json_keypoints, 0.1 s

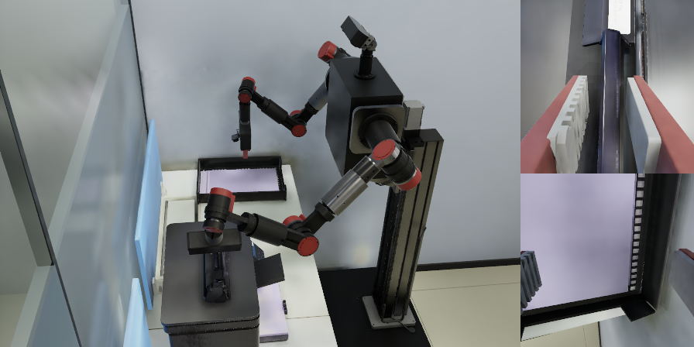R 356 -407 174, -1 -26 -96, -3 -96 26, 69. L 501 385 334, 1 -60 -80, -100 -2 0, 19. Camera 491 1562 1398, -8 -82 -56, -99 10 0
{"right": {"points": [356.9, -375.3, 289.7, 357.6, -363.8, 162.2, 354.8, -449.9, 185.6]}, "left": {"points": [500.4, 457.5, 430.1, 481.7, 384.7, 334.5, 521.0, 385.4, 334.4]}}

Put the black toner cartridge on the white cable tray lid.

{"right": {"points": [355.7, -376.3, 287.2, 355.9, -364.0, 159.7, 353.3, -450.6, 182.9]}, "left": {"points": [500.4, 457.6, 430.9, 491.3, 385.0, 335.3, 511.3, 385.4, 335.2]}}
